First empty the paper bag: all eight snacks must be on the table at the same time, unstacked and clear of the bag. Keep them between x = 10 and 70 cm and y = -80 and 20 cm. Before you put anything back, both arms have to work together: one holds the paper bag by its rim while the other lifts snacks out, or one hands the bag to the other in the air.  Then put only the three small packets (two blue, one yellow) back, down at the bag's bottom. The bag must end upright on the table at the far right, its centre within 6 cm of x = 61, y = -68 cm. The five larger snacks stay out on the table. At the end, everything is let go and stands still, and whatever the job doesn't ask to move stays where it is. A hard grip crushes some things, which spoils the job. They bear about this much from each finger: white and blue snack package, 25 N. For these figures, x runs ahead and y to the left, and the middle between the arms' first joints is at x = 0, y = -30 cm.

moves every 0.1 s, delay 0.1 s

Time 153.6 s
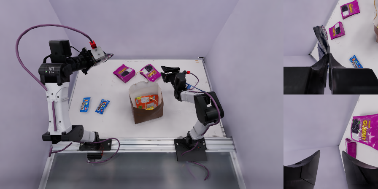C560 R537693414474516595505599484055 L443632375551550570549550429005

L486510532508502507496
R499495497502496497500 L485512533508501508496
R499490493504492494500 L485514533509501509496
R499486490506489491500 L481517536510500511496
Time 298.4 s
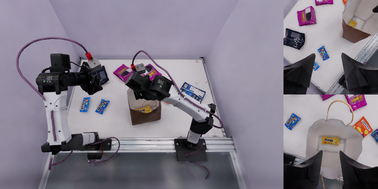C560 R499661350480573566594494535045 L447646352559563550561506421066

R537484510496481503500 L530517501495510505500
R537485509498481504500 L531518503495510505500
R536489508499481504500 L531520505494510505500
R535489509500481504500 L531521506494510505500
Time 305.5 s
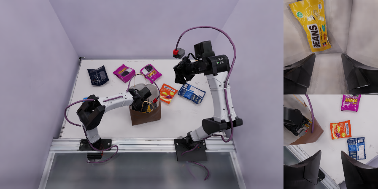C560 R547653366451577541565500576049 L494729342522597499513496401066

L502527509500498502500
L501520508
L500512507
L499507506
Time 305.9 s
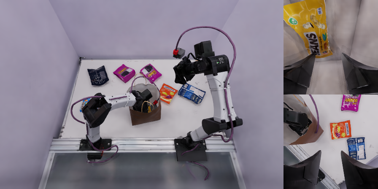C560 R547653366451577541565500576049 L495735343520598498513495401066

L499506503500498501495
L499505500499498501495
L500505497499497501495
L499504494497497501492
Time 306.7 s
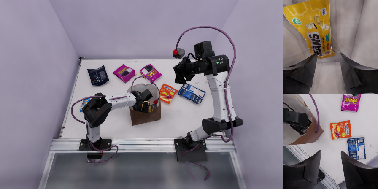C560 R547653366451577541565500576049 L495736344521598499515496401056

L497490499501495501500
L497486500502494501500
L497486500502495501500
L498486499502496501500
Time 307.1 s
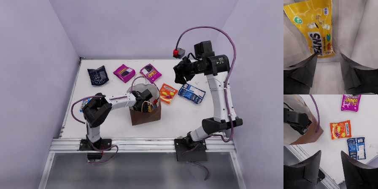C560 R547653366451577541565500576049 L495736344520598500518496402056

L498487499
L499487499
L500487500
L500487500
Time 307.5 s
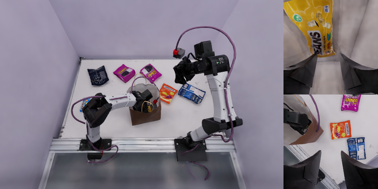C560 R547653366451577541565500576049 L494736344519598501520497402056

L501487501
L502489502
L503493503
L503497503
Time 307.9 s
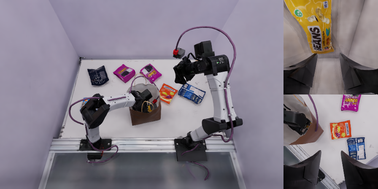C560 R547653366451577541565500576049 L494733343519598502521498402056

L503499503
L502500501
hold
hold
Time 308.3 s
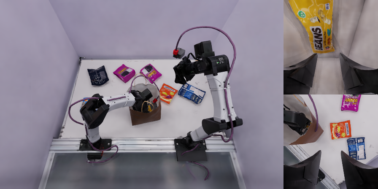C560 R547653366451577541565500576049 L494732344519598502521498402056

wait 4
L500502506505500501512
L499503512510499503512
L499503511510499503509
L499504509507499502500
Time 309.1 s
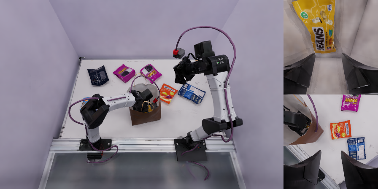C560 R547653366451577541565500576049 L494732345518598506521503402067

L498509505504499501500
L497514503
L496514502
L494518499499499501500
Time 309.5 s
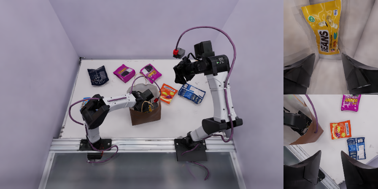C560 R547653366451577541565500576049 L495732347519598512521508403067

L493520497497500502500
L493522496497500502500
L493521496497500503500
L493522493495500502500
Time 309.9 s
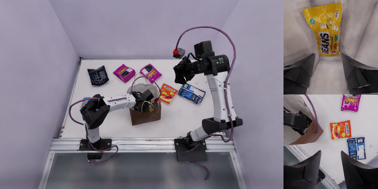C560 R547653366451577541565500576049 L496733348520597513521508403067

L493521490493500502500
L493521487491500502500
L493520488491500502500
L493519490492500502500
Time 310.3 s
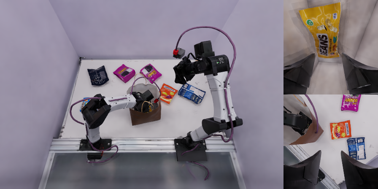C560 R547653366451577541565500576049 L496735347520597511521507402067

L492517491494500502495
L492515492495500502495
L492514493495499502490
L491514493495499502490
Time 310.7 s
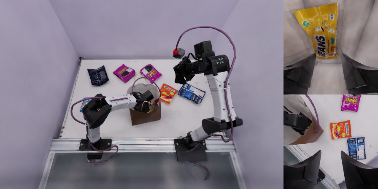C560 R547653366451577541565500576049 L496736346520598509520505402062

L492513494495499502490
L494510495496500502490
L494509494496500502490
L495508494496500502490
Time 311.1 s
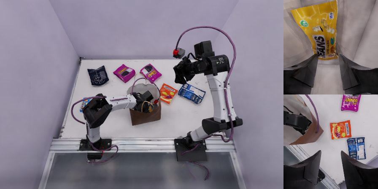C560 R547653366451577541565500576049 L496737346520598508521504402050

L495507493497500502490
L495507494497500502490
L495507494497500502490
L495507495497500502490
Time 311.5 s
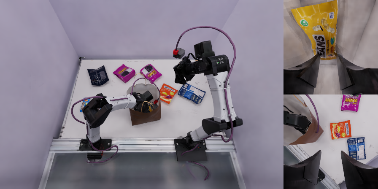C560 R547653366451577541565500576049 L496737346520598507521503402040

L495507495497500502490
L495507494497500502490
L495507494497501502490
L496507495498501502490
